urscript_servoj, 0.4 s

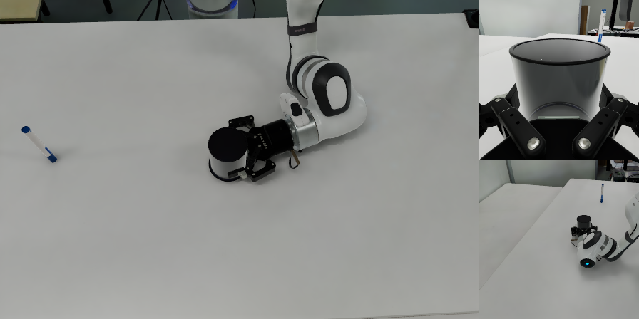R joints 39 48 -12 -92 -77 92 138, 680 74 47, 39 -92 -4, -92 -39 0, 90. Camera 1066 116 852, -43 0 -90, -3 100 2
servoj([0.6880, 0.8458, -0.2166, -1.5998, -1.3417, 1.6133, 2.4164])
rq_move(0)

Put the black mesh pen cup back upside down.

servoj([0.7058, 0.8293, -0.2013, -1.6059, -1.3327, 1.5858, 2.4074])
